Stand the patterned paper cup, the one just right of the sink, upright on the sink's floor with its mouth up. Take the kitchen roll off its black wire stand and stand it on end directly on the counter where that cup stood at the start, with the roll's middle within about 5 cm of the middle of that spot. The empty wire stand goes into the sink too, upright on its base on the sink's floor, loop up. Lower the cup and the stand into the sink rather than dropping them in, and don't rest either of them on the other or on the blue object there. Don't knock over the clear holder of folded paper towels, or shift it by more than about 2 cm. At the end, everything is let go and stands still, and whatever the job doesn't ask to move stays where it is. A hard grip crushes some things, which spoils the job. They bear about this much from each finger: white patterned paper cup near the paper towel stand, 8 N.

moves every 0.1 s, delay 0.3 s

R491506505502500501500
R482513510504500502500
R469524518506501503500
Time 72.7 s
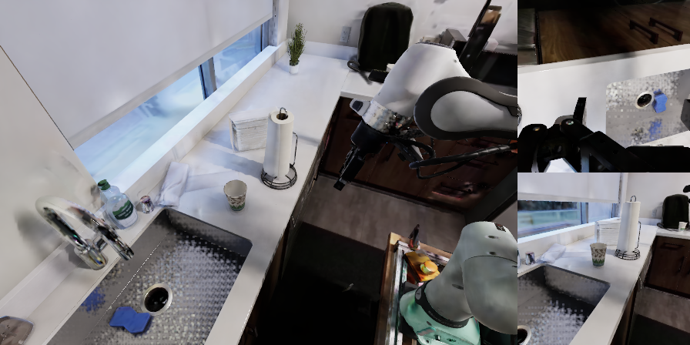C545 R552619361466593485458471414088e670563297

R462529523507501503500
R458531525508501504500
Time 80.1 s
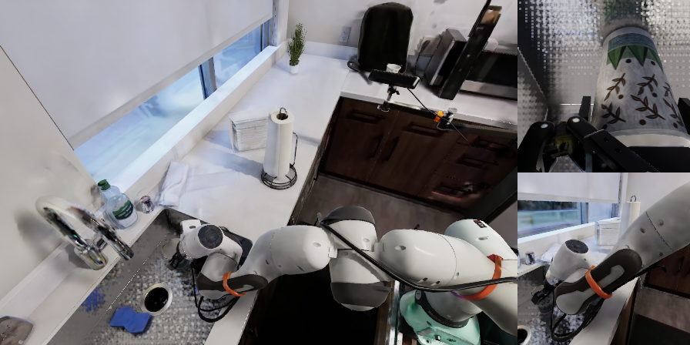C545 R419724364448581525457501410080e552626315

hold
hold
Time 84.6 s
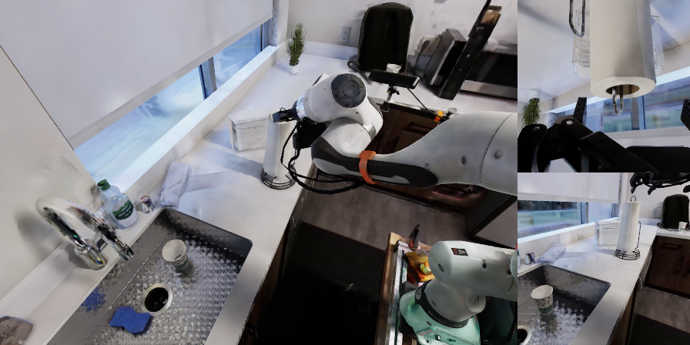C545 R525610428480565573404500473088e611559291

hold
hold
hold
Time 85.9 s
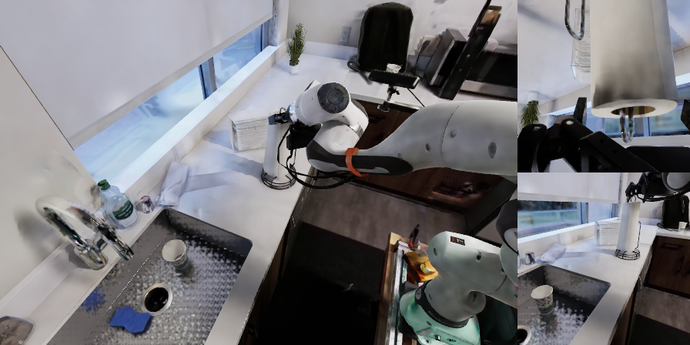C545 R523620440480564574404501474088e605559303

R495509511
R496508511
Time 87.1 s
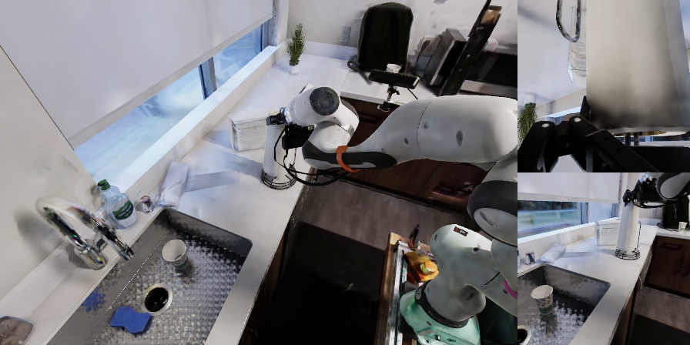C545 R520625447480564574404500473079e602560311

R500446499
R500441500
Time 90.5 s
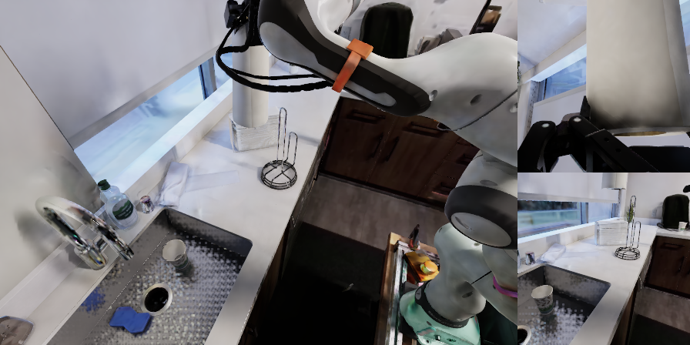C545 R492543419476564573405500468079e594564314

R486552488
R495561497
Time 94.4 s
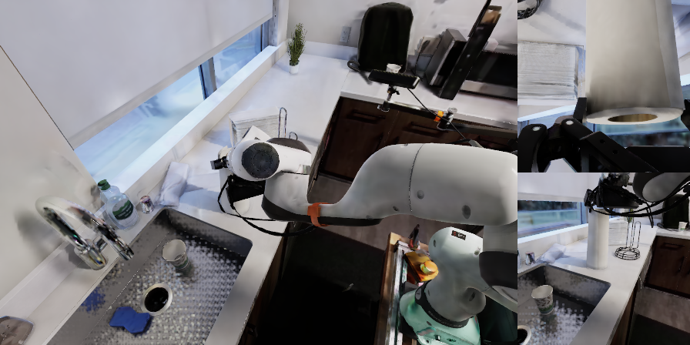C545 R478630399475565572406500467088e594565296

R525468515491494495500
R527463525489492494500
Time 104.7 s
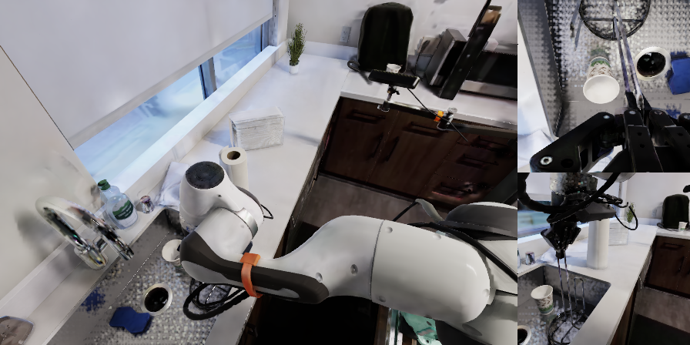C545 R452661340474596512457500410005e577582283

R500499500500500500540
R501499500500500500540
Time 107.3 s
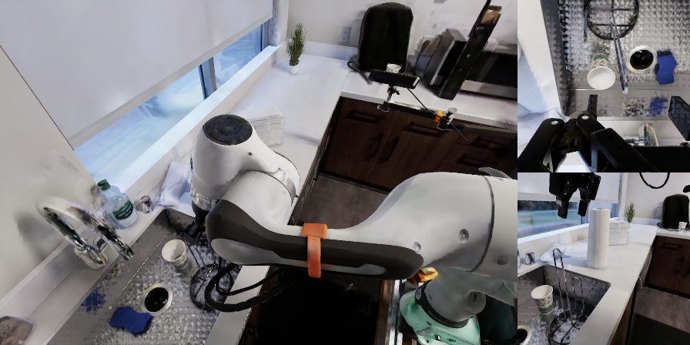C545 R465631335473596513458500409069e595567285

hold
hold
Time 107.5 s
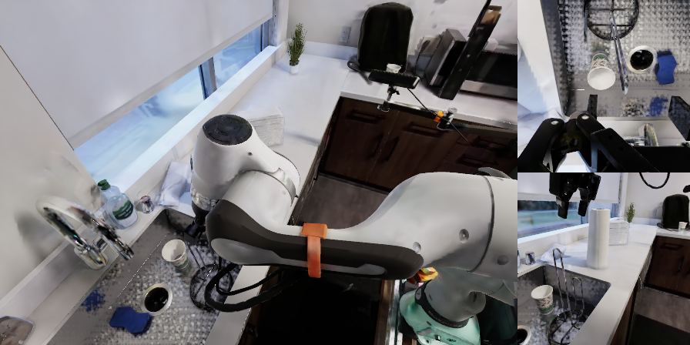C545 R465631335473596513458500409069e595567285

done
